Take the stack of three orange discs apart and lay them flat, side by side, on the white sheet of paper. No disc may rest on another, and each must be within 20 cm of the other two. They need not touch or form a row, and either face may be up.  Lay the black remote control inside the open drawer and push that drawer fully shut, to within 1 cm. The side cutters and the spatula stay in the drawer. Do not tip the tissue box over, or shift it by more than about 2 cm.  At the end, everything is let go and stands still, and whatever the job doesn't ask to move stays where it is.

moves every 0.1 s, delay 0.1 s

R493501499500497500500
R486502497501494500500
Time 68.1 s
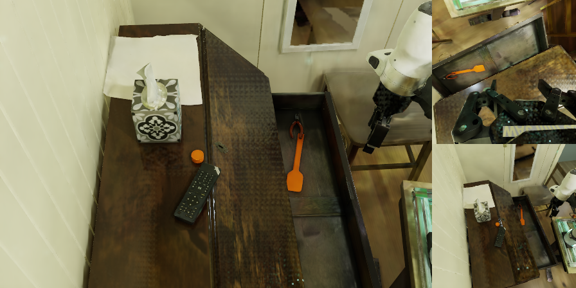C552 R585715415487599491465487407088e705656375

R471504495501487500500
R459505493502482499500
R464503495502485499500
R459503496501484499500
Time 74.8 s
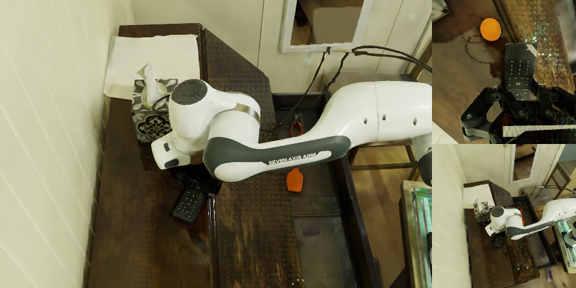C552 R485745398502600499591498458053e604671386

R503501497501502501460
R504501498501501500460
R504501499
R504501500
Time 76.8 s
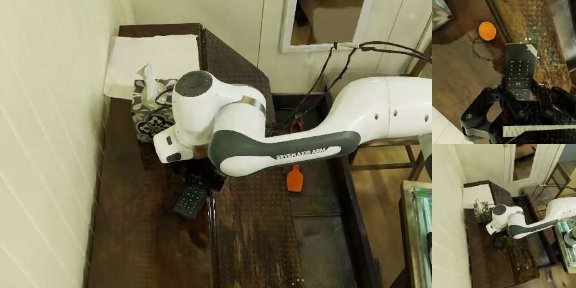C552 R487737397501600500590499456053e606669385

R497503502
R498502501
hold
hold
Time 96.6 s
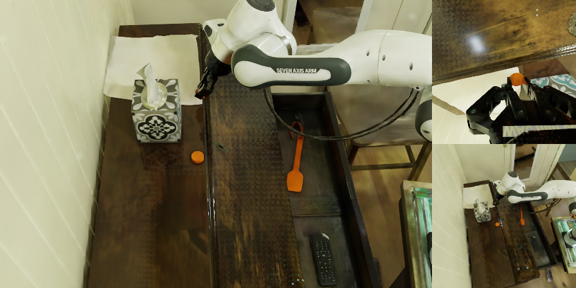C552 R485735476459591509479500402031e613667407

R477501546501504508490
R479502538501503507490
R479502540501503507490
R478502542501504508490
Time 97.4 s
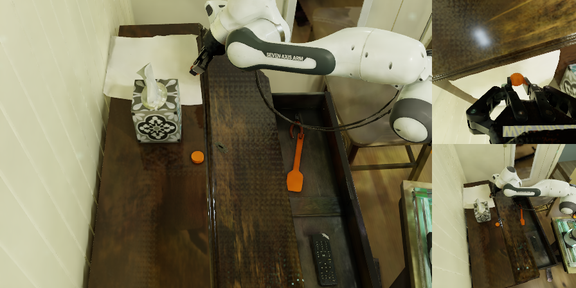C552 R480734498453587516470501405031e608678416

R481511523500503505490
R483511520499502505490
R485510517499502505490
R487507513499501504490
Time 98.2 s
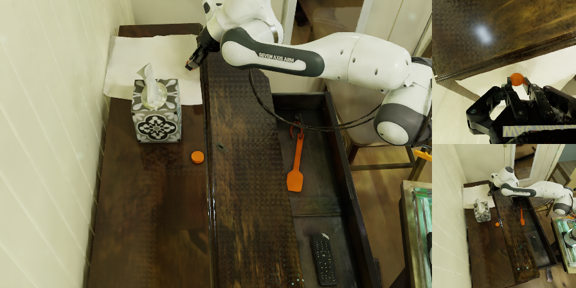C552 R477738507451585518467501406031e604687421

R491511502499500503490
R491508502499500504490
R491505502499500504490
R491503502499500504490
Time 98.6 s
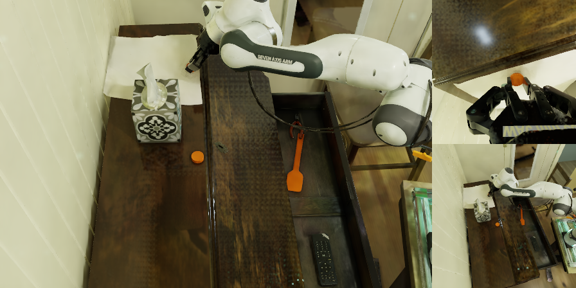C552 R477740507451586518467501406031e604688422

R491503503500500504490
R491503503500500504490
R493504503500500503490
R495503502
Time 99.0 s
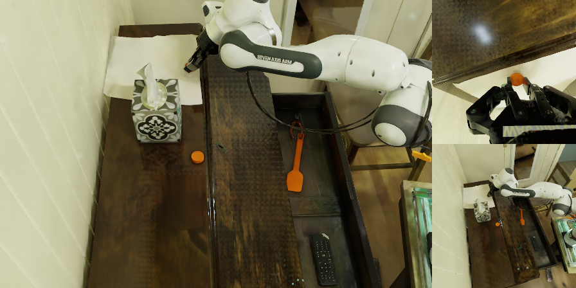C552 R476741507450585518466500406031e603689422

R497501501
hold
hold
hold
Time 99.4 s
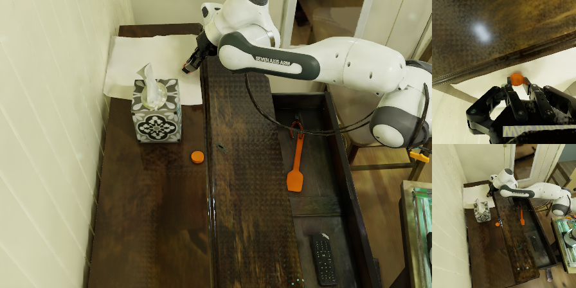C552 R475741508449584518466499406031e603690422

hold
hold
hold
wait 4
R501501499499500500514
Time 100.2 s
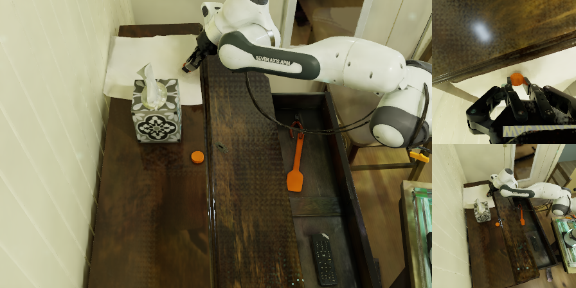C552 R475741508448584518466500406031e603690422

R501500499499500500514
R501500499500500500514
R501500499500500499507
R503491495
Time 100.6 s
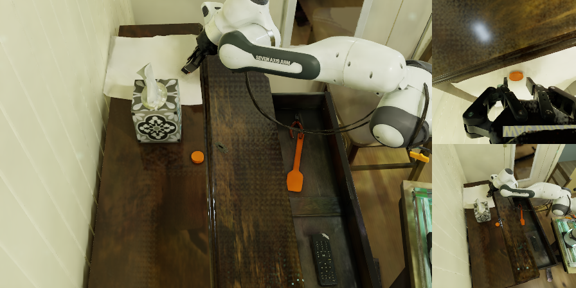C552 R475741508448584518466499406045e603690422

R505483491500499499500
R508482476499497497500
R511484462499495495500
R513489454499494494500
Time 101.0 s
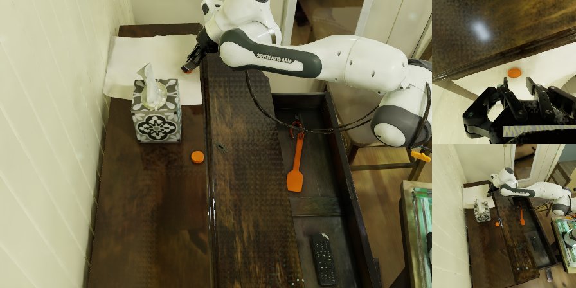C552 R475738506448584517468499405045e603688421

R516495448499494493507
R520499446499493492507
R523501446499493492505
R524501446500493492500
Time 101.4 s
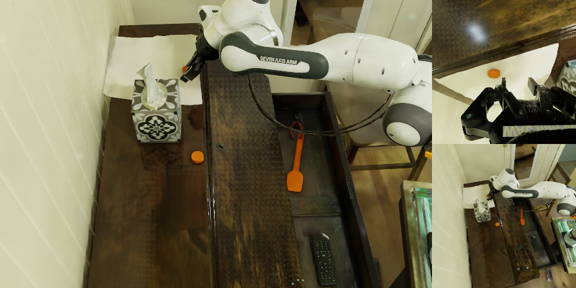C552 R475736492450586512474498403052e606680416

R525500446500494492500
R525500447500494492500
R524500447500495491500
R524500447501495491500
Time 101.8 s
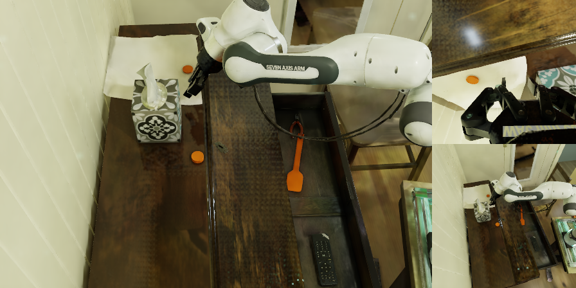C552 R477736477454588507481498402052e609672410

R522499448501496491500
R520499448500498490500
R519498449500500490500
R517498451500501490500
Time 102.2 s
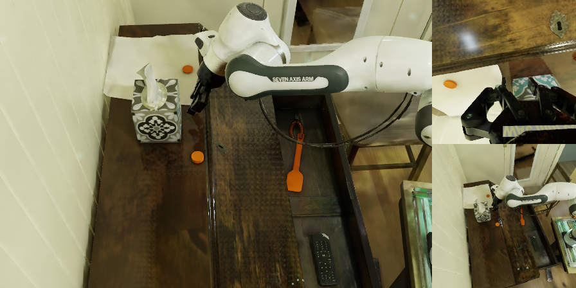C552 R480737461460592503488498401052e612667404

R515498452501502490500
R514497453501503489500
R513497453501503489500
R512497454501504489500
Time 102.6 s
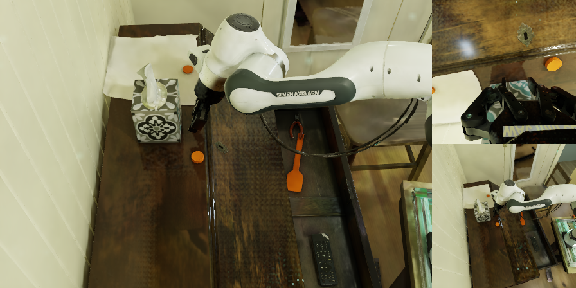C552 R481737446468595501489497401052e613665399

R510496458501504490500
R508495464502504491500
R506494472502504492500
R505500482503504494500
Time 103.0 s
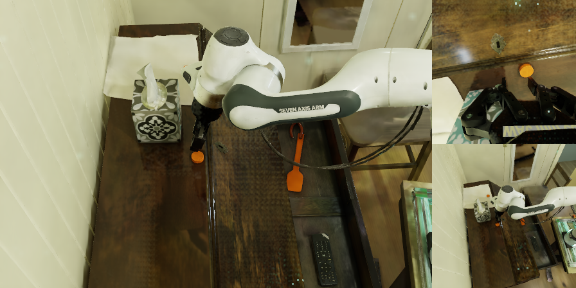C552 R483737431477597499489496401052e613664395

R504505490503504495500
R503509495503504496500
R503511497503504497500
R502511498503503497500
